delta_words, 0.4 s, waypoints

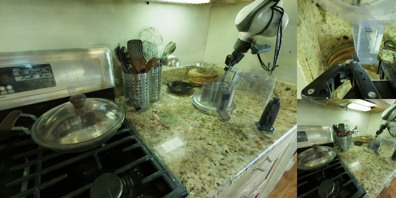R 457 229 828, -18 94 29, -85 0 -52, 28. Camera 366, 0 45 89, 100 1 0

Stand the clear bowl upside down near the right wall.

R left 1 down 9 away 4 tipaway 1 cw 1 close 28
